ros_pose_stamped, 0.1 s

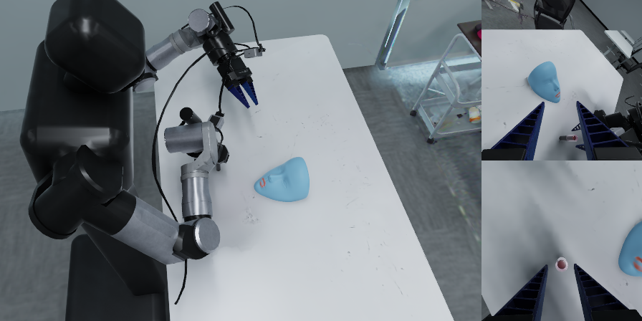R 271 108 84, 24 44 -87, 87 -49 -1, 42. L 397 184 232, 42 -79 -44, -60 -61 52, 52. Camera 230 -629 1144, 9 55 -83, 99 -16 0
right_pose: {position: {x: 0.2706, y: 0.1083, z: 0.0845}, orientation: {x: -0.835, y: -0.485, z: -0.222, w: 0.134}}
right_gripper: {position: 0.0418}
left_pose: {position: {x: 0.3970, y: 0.1837, z: 0.2325}, orientation: {x: 0.826, y: -0.197, z: 0.349, w: 0.397}}
left_gripper: {position: 0.0522}

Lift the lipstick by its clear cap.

right_pose: {position: {x: 0.2725, y: 0.1110, z: 0.0793}, orientation: {x: -0.835, y: -0.486, z: -0.223, w: 0.133}}
right_gripper: {position: 0.0414}
left_pose: {position: {x: 0.3970, y: 0.1837, z: 0.2325}, orientation: {x: 0.827, y: -0.196, z: 0.348, w: 0.396}}
left_gripper: {position: 0.0519}
